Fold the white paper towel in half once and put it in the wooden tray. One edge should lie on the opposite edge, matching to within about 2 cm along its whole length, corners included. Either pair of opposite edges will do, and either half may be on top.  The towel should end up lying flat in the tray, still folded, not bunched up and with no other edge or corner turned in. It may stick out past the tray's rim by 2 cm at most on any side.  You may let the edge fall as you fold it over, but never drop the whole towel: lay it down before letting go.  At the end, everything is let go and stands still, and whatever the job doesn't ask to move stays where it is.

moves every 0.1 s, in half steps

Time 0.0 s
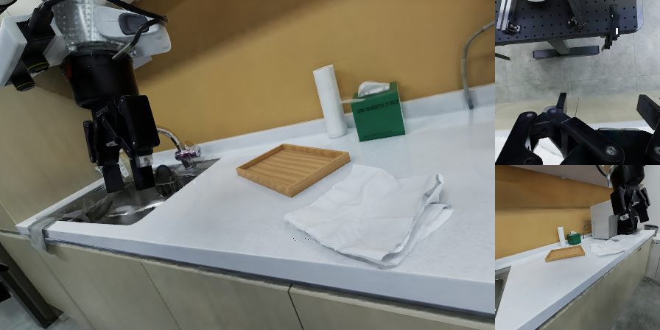C518 R453527329486596474422506562084e428420239

R524508505504486501460
R548514508508472501460
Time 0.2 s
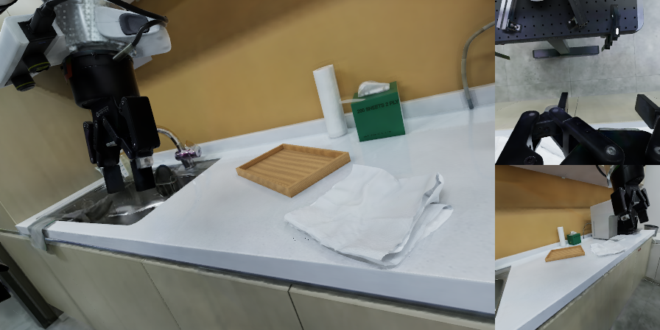C518 R454527329487596474420505560076e428420239

R574522513511458500460
R590526515513452501460
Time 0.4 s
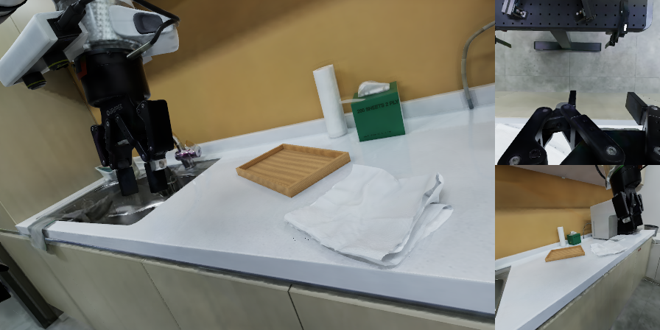C518 R459528330489596476414504552058e430420240

R595530515513448501466
R597530516515448501475
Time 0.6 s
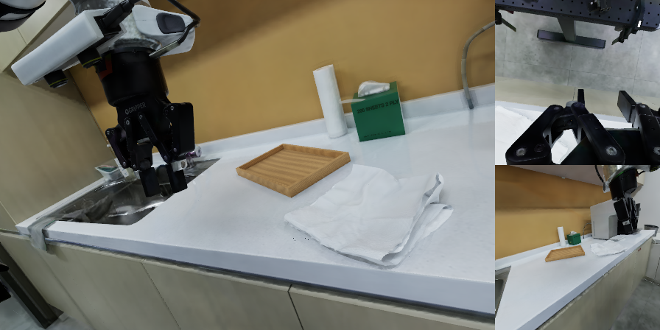C518 R465530332492597478409502540039e431420242

R597530516515446501484
R596528513515446501493
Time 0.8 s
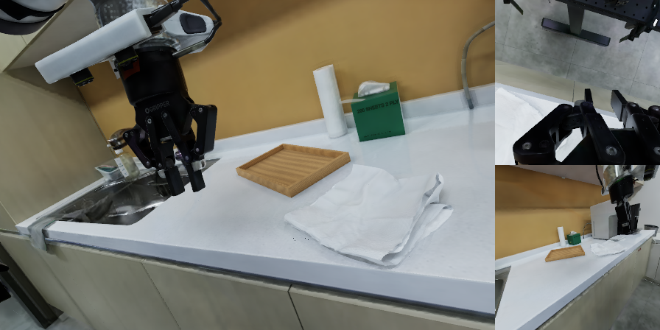C518 R472532333494598480404500528028e433420243

R596528513515446501500
R596528513513446501500
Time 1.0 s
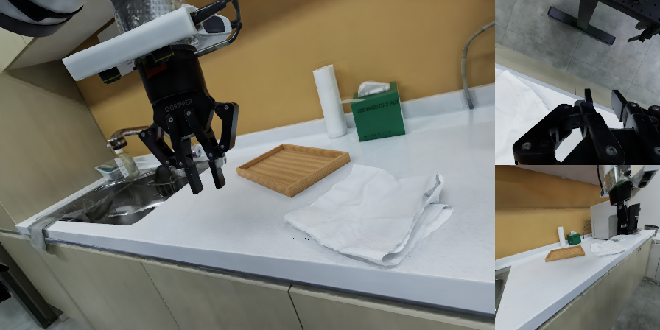C518 R478534334495598483401498515028e435420245

R596528513513446499500
R597528516513444499500
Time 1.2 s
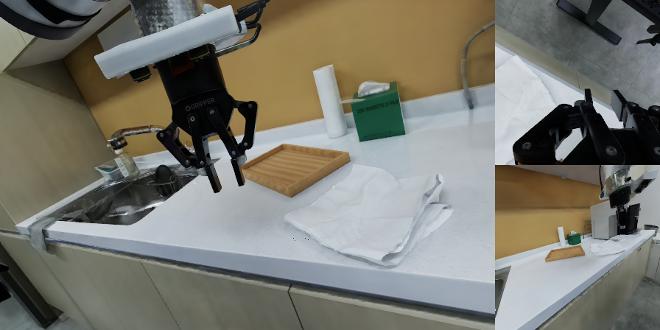C518 R484536335497599486400498502028e437420247

R594528517515444499500
R592530516515446499500
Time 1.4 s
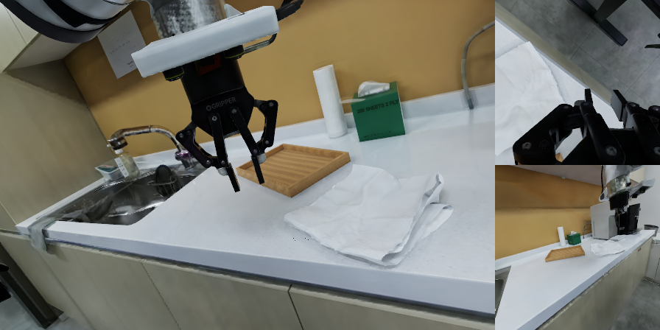C518 R490538336498599490401497489028e439420248

R590534515513448501500
R587536514511454500500
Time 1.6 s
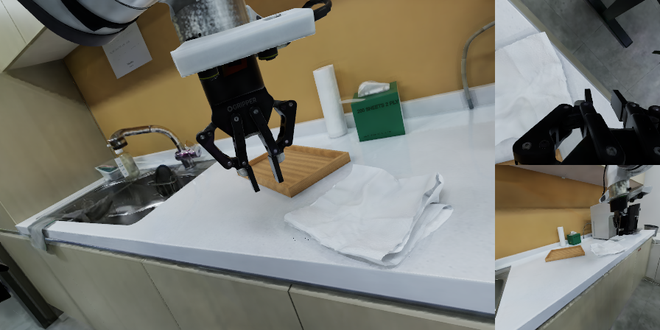C518 R496541337499600493403497476028e441420250

R578536515509460499500
R556524515507472498500
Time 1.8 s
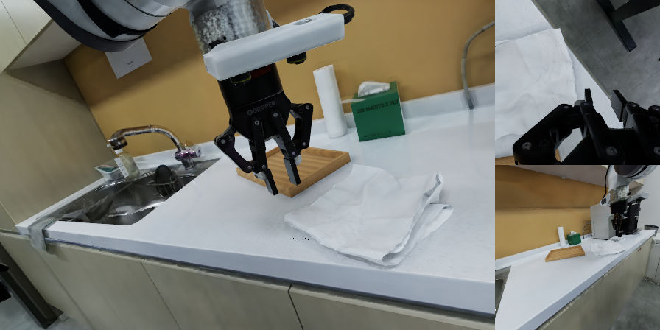C518 R501544337499600495405498468028e443421252

R547522516507478498500
R541518516507480498500
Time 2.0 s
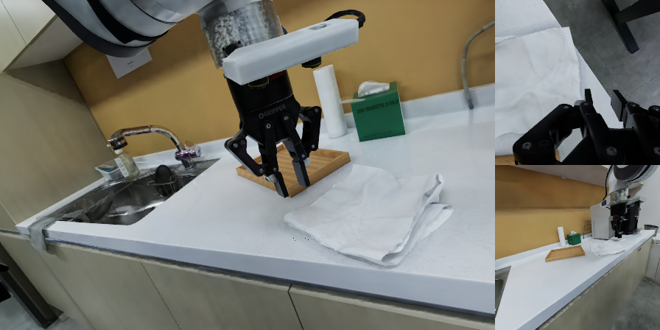C518 R503546338500600496407498463028e444421254

R539516515506482500500
R538514512506484500500
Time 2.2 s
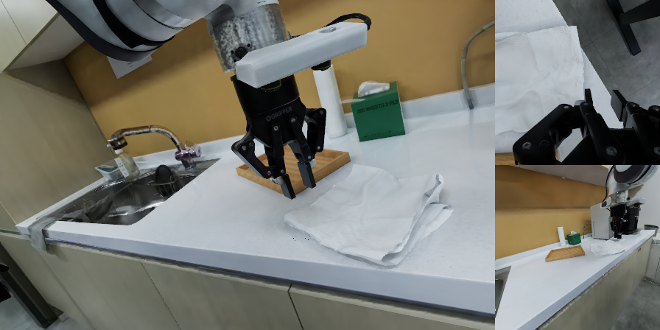C518 R505547338500600497409499459028e445421255

R535514514506486500500
R531512514506488500500
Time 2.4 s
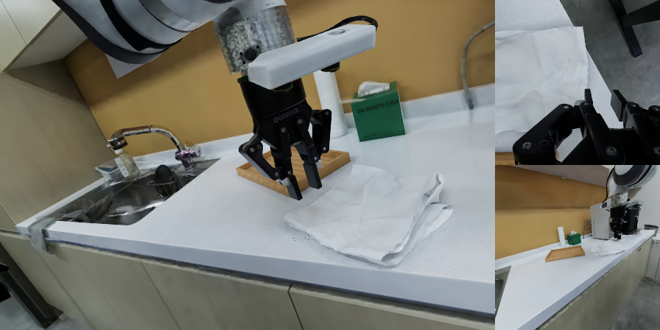C518 R507548338501600497410499456028e446422256

R529512513506488502500
R529510513506490502500
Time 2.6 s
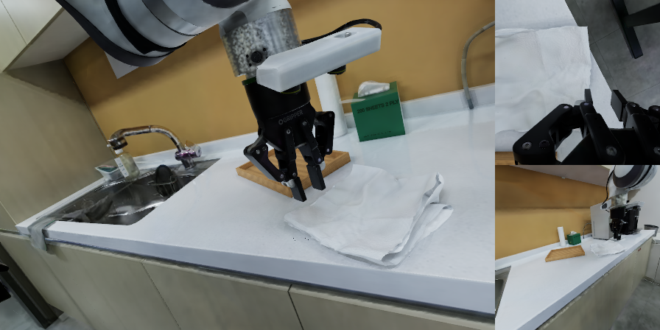C518 R508549339500600498412499453028e447422257

R527508513506490502500
R524506511504494500500
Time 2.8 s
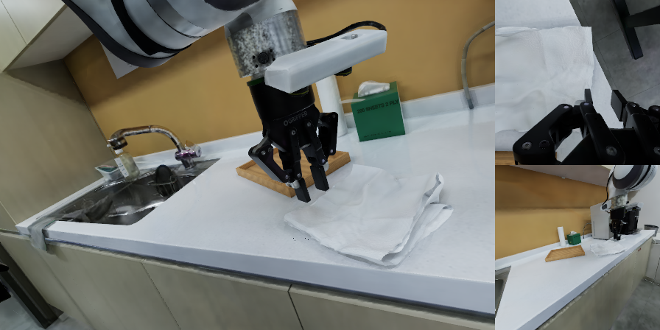C518 R509550339500600498412499452028e448422258

R519502512504496500500
R515500510
